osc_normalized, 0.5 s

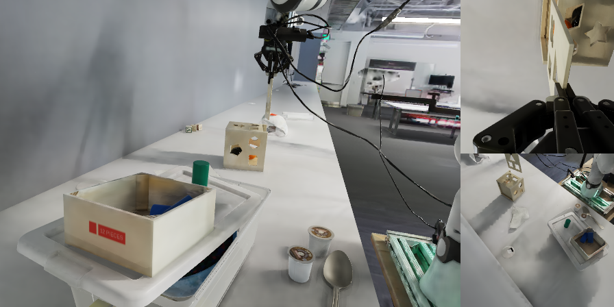R 493 -399 305, 6 -25 -97, 97 23 0, 4. Camera 354 611 341, 24 -93 -29, -96 -27 7

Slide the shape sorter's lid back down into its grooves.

[-0.002, -0.002, -0.001, 0.001, 0.006, 0.003, 1.00]
